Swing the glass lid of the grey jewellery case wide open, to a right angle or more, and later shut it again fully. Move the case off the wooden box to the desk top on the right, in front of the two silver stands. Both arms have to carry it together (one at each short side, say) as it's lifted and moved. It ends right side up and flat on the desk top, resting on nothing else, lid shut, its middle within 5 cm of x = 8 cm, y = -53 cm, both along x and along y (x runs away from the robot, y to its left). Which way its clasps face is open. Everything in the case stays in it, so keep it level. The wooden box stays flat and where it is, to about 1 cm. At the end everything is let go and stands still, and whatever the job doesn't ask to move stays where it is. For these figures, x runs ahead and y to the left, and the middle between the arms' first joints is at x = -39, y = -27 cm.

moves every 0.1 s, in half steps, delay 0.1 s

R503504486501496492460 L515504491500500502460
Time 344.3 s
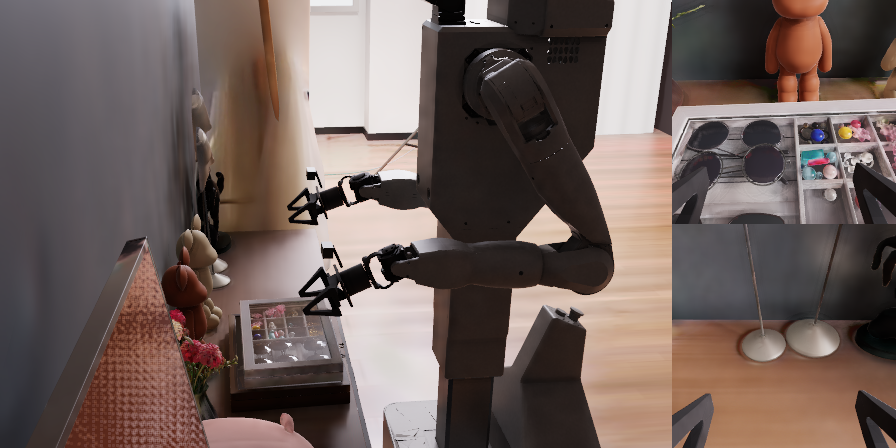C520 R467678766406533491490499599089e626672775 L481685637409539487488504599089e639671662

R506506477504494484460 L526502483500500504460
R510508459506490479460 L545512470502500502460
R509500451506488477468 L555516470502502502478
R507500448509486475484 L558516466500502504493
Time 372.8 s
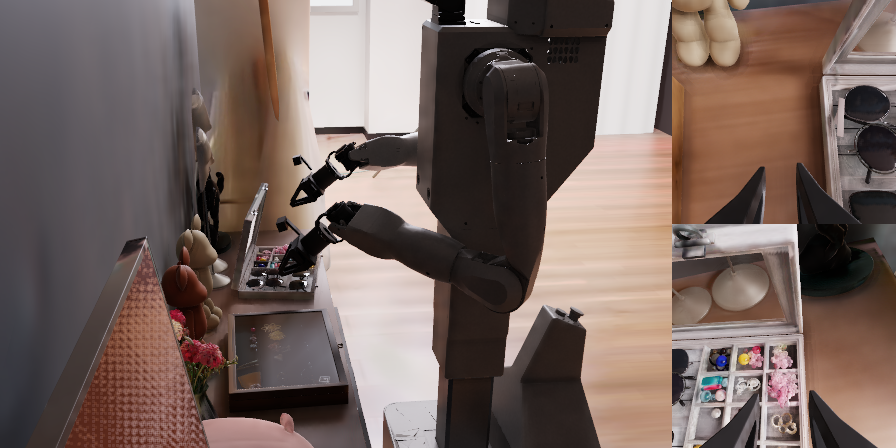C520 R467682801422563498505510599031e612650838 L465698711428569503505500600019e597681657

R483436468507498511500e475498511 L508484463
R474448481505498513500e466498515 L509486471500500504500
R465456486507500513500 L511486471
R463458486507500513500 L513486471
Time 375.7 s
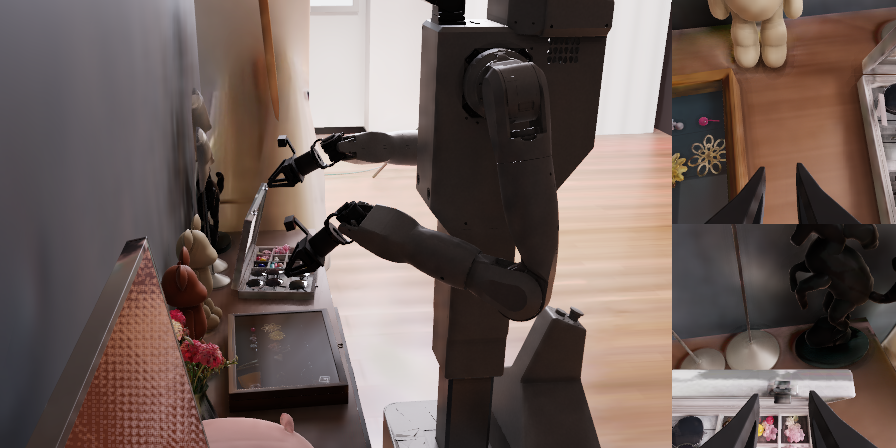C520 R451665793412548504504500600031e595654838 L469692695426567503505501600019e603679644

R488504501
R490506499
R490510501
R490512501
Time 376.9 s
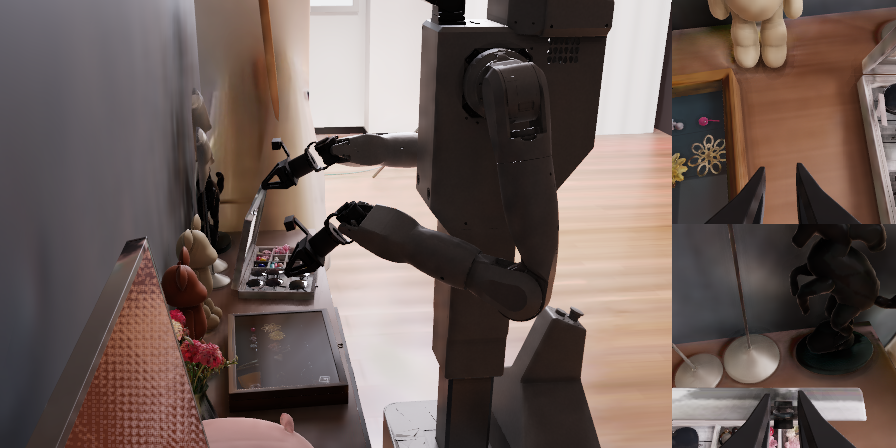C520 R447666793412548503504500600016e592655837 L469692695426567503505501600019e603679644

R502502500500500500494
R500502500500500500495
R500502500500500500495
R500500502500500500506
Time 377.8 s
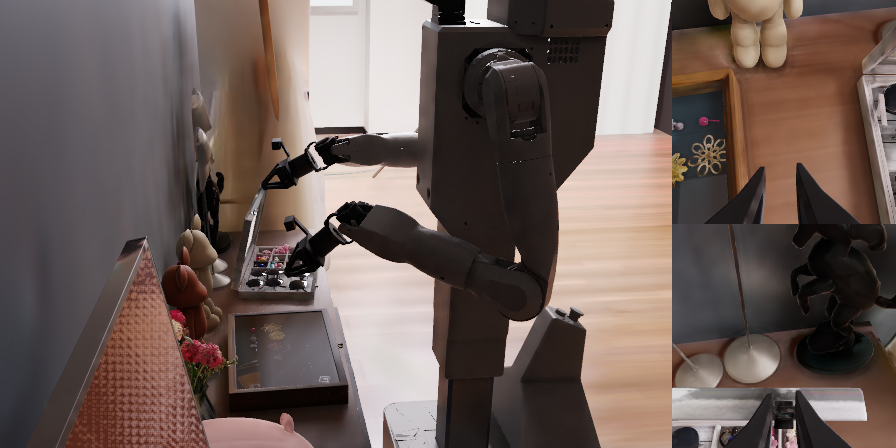C520 R447666793412548503504500600014e592655837 L469692695426567503505501600019e603679644

R541514496500500502500
R555520496500500502500
R569532495500500502500
R573538495500500504500
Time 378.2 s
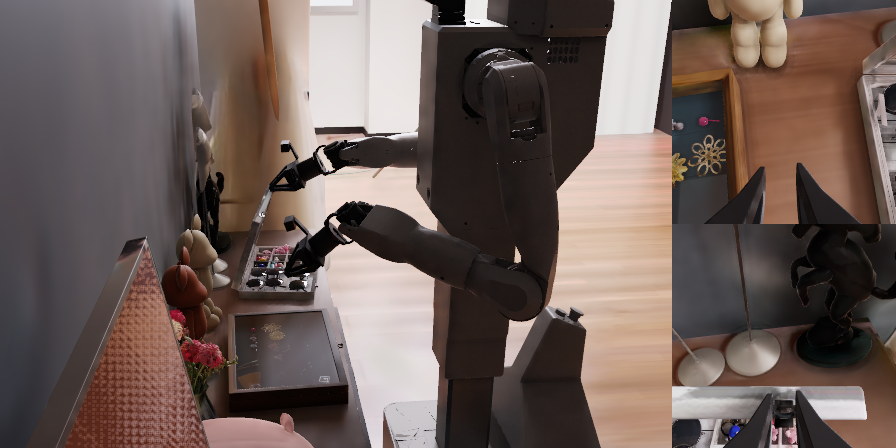C520 R454668792411545503504500600015e599653838 L469692695426567503505501600019e603679644

R557530496
R555536496500500500500
R559542496500500502500
R549536497e552490487
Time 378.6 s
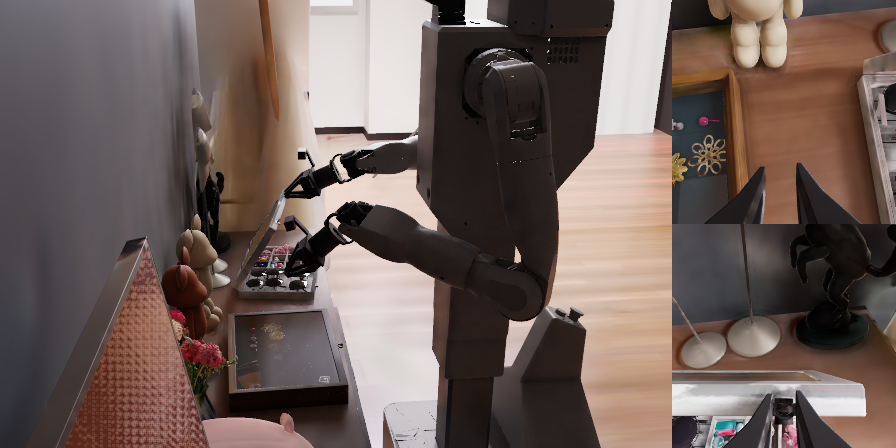C520 R464673792409541503504501600015e611650839 L469692695426567503505501600019e603679644

R550540499500502500500e552492483
R551548497500502504500
R540540500
R544548501500500500500
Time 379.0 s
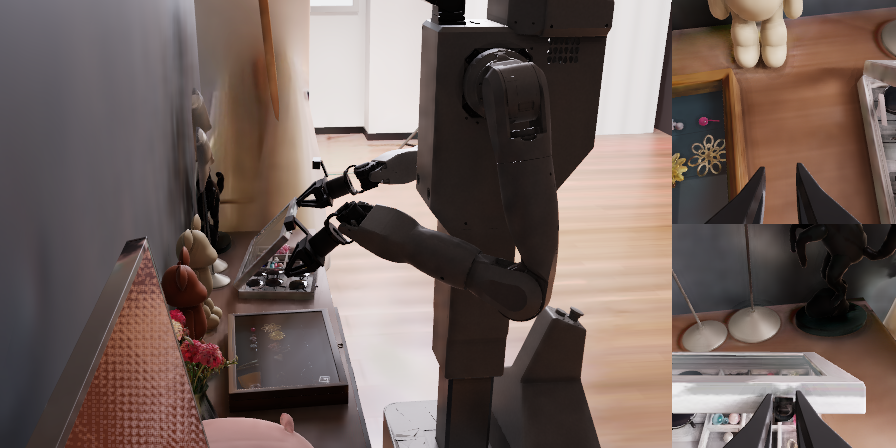C520 R473680791408538504504500600014e620647836 L469692695426567503505501600019e603679644

R544554501
R532544501500502502500
R534554502500502500500
R534560502500500504500
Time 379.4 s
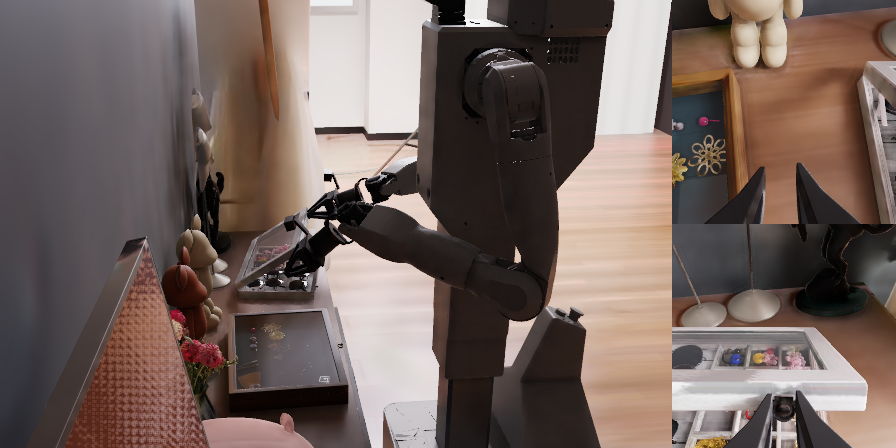C520 R480688791407536504504500600014e627645835 L469692695426567503505501600019e603679644

R528550503
R526558503500502498500e518508478
R524560500500502504500
R518546500
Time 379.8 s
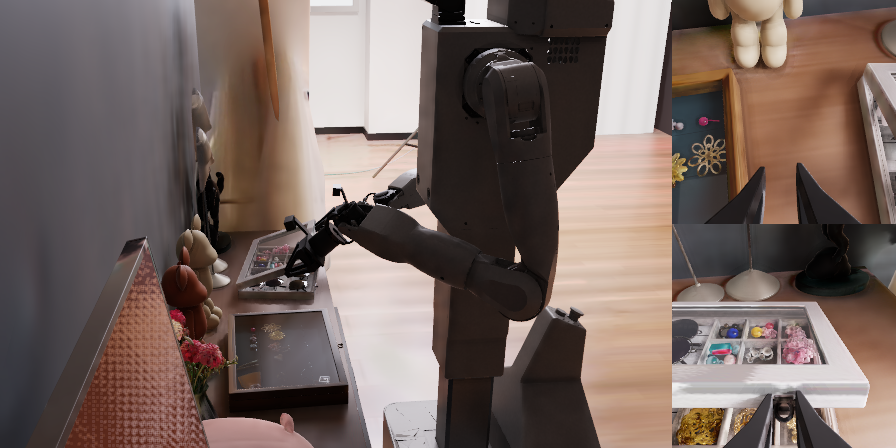C520 R485699791406533504504500600014e630645832 L469692695426567503505501600019e603679644

R514548503500502500500
R510542503502502504500
R508536501
R504534502
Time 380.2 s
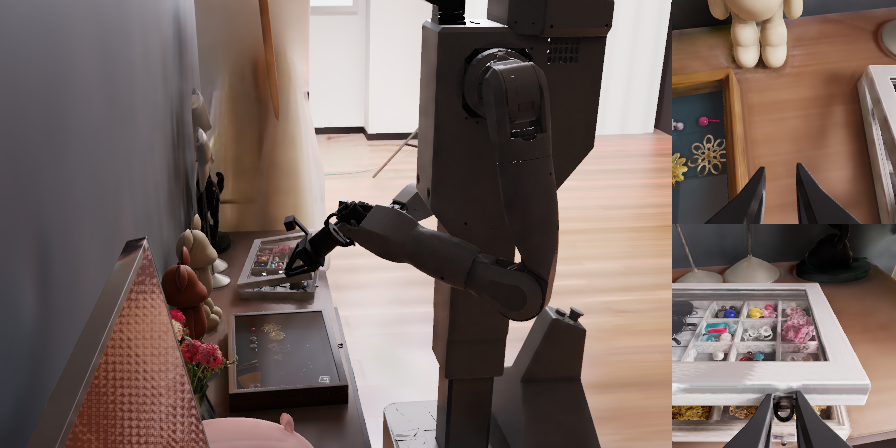C520 R488708791405530504504500600014e632647829 L469692695426567503505501600019e603679644

R502528502500500502500
R502524502
R500518502
R500514500
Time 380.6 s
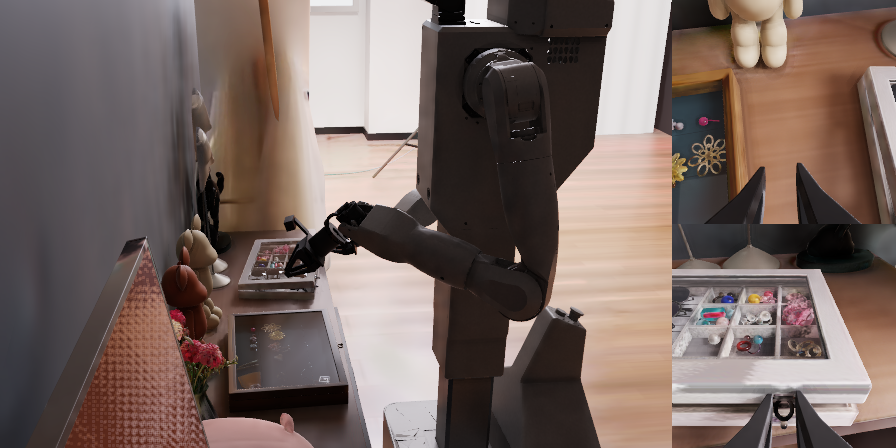C520 R489713791404529504504500600014e631649827 L469692695426567503505501600019e603679644

R498514502e489502505
R498516502e489504505
R498510500
R498506502500500502500
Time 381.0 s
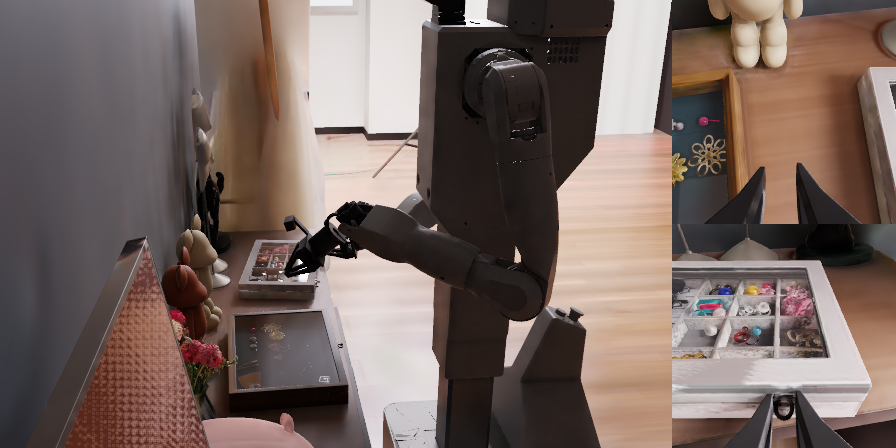C520 R489716791404529504505500600014e630650826 L469692695426567503505501600019e603679644

R498508502
R498508502
R498506502
R498506504
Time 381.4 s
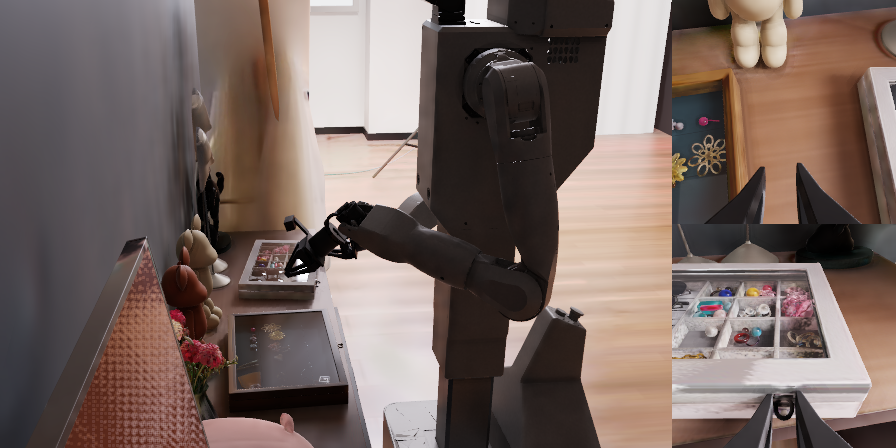C520 R489716791404527504504500600014e630650826 L469692695426567503505501600019e603679644

R498506504
R498506504
R498508502
R498508502
R498506504
R498506504
R498506504
R498506502
R498506502
R498506504
R498506504500502498514
R498506504500502498513
R498504502500500498509
R498498498
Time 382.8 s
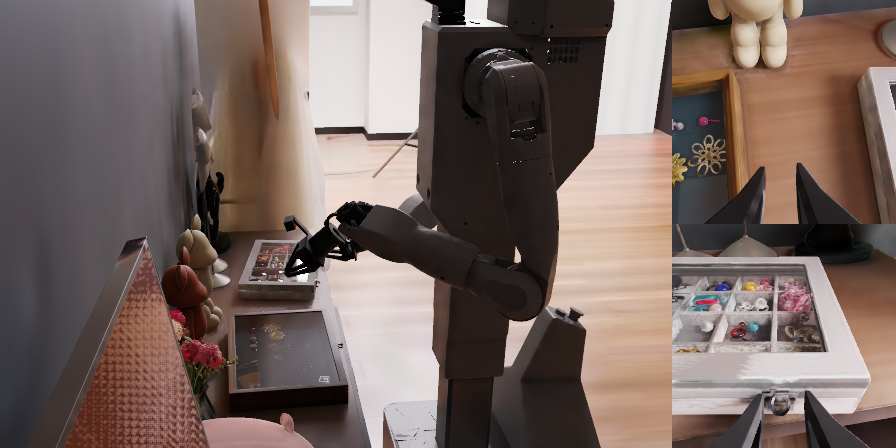C520 R489717791404529504505500600026e630650826 L469692695426567503505501600019e603679644

R498496498
hold
R520488498500500500528
R540480498500500500528
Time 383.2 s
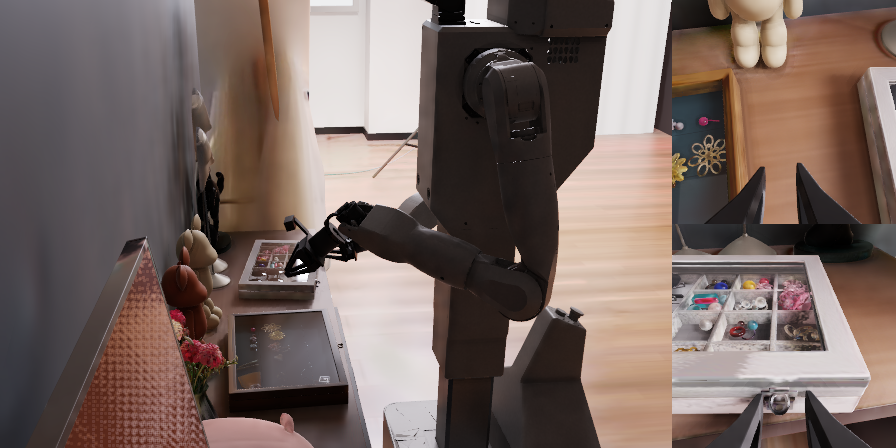C520 R489717792404529505505500600032e631650827 L469692695426567503505501600019e603679644

R559458492500498500515
R569446495
R553442497
R534448498
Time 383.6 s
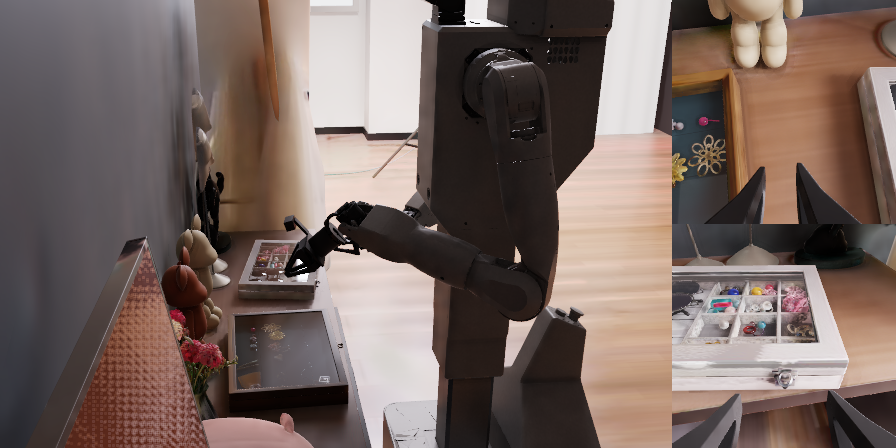C520 R500709790405529504505501600053e638643829 L469692695426567503505501600019e603679644

R518472498
R506488499e496488516
Re493494511
hold
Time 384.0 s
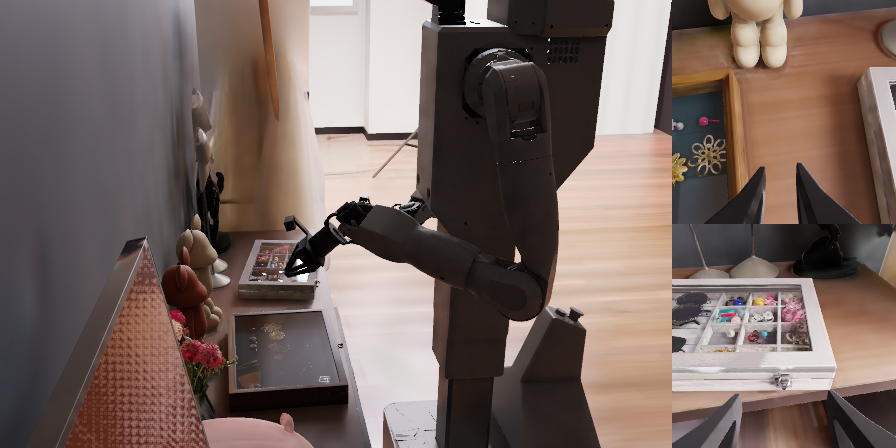C520 R502703790404529504505500600053e641638832 L469692695426567503505501600019e603679644

hold
hold
hold
hold
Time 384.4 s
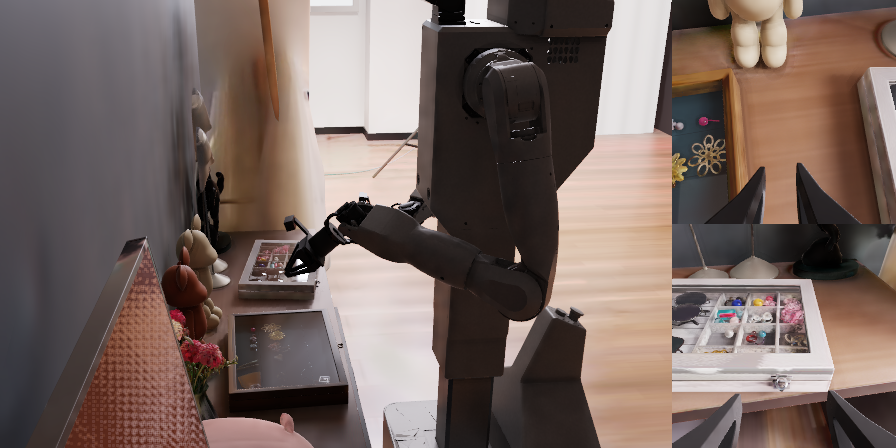C520 R502703791404529504504500600053e640637833 L469692695426567503505501600019e603679644

hold
hold
hold
hold
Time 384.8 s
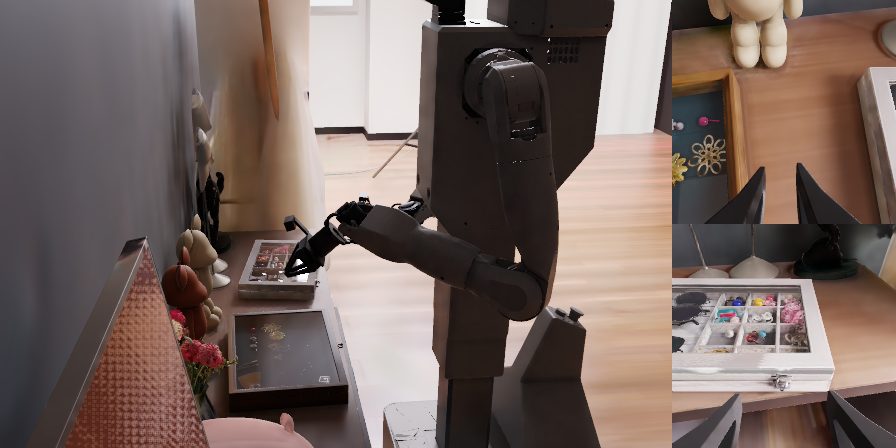C520 R502703791404529504504500600053e640637833 L469692695426567503505501600019e603679644

hold
hold
hold
hold
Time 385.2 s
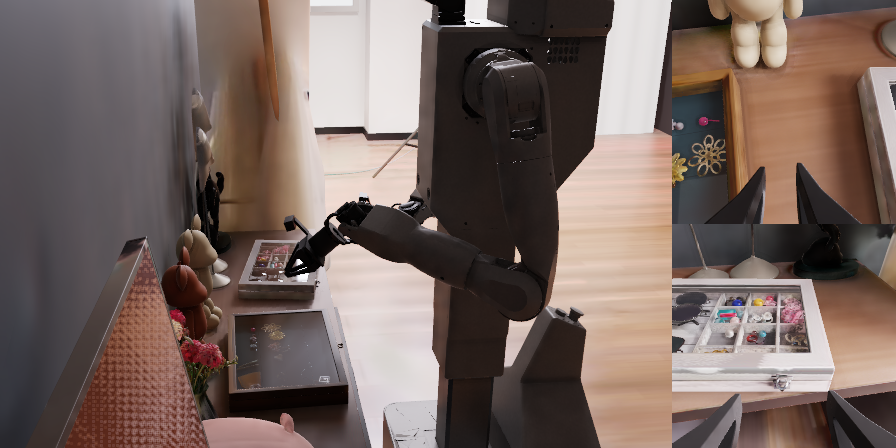C520 R502703791404529504504500600053e640637833 L469692695426567503505501600019e603679644

hold
hold
hold
hold
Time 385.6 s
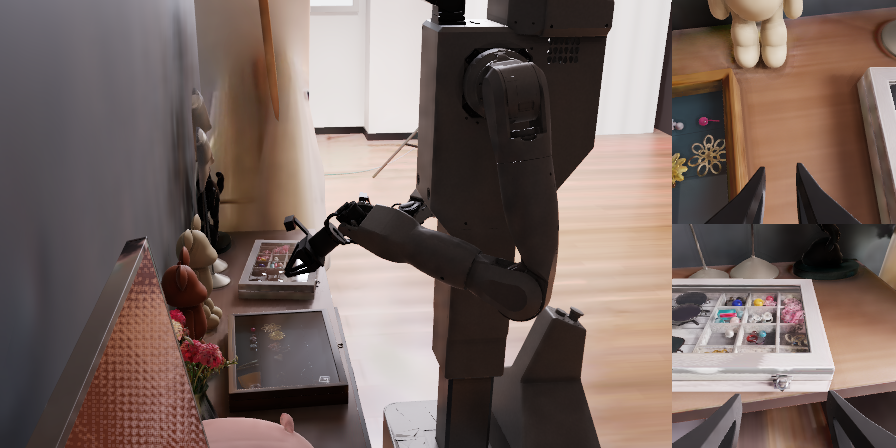C520 R502703791404529504504500600053e640637833 L469692695426567503505501600019e603679644

done
